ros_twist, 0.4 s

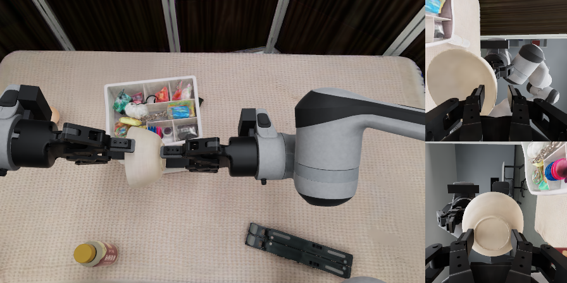R 323 58 305, -4 100 1, -1 1 -100, 50. L 317 131 363, 4 -97 -24, 1 -24 97, 34. Camera 147 -21 841, 36 1 -93, 2 -100 0

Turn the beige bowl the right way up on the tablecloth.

right_twist: {linear: {x: 0.000, y: -0.001, z: 0.000}, angular: {x: 0.00, y: 0.00, z: 0.00}}
right_gripper: {position: 0.010}
left_twist: {linear: {x: 0.001, y: -0.001, z: 0.000}, angular: {x: 0.00, y: 0.00, z: 0.00}}
left_gripper: {position: 0.034}
